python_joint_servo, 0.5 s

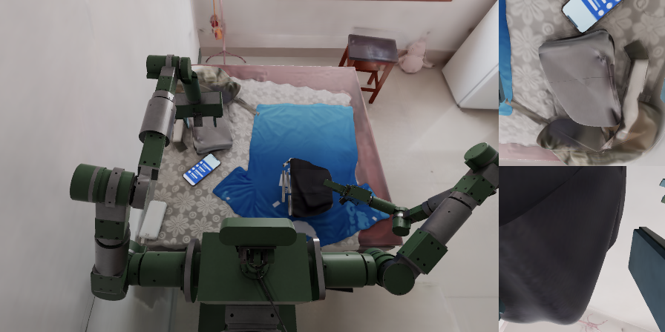R joints 27 49 -92 -129 -97 68 53, 337 -295 113, 44 90 -7, -31 22 93, 55. L joints 111 -108 -85 -72 -18 -77 -5, 459 173 329, 18 1 -98, -7 100 0, 86. Camera -115 30 1073, 48 -2 -88, 0 -100 2
right.servo_j([0.476, 0.847, -1.605, -2.244, -1.694, 1.181, 0.933])
right.gripper.move(0.055)
left.servo_j([1.944, -1.885, -1.477, -1.254, -0.311, -1.351, -0.091])
left.gripper.move(0.086)

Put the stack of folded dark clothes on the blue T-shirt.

right.servo_j([0.465, 0.909, -1.592, -2.240, -1.588, 1.113, 1.026])
right.gripper.move(0.015)
left.servo_j([1.941, -1.887, -1.479, -1.258, -0.312, -1.352, -0.093])
